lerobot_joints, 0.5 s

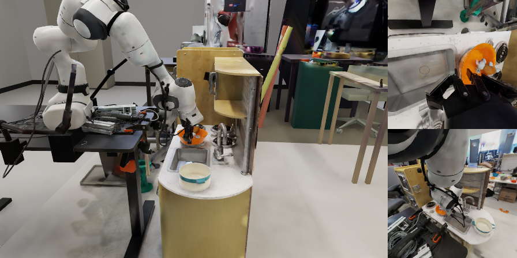R joints -46 61 35 -118 -28 164 7, 538 36 56, 3 41 -91, 8 91 41, 33. Camera 664 -1162 564, -8 93 -35, 100 9 0
{"j1.pos": -45.9, "j2.pos": 61.1, "j3.pos": 34.9, "j4.pos": -118.3, "j5.pos": -28.2, "j6.pos": 163.9, "j7.pos": 7.5, "grip.pos": 38}

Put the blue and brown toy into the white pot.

{"j1.pos": -48.5, "j2.pos": 58.2, "j3.pos": 36.7, "j4.pos": -120.6, "j5.pos": -27.4, "j6.pos": 162.5, "j7.pos": 7.2, "grip.pos": 50}
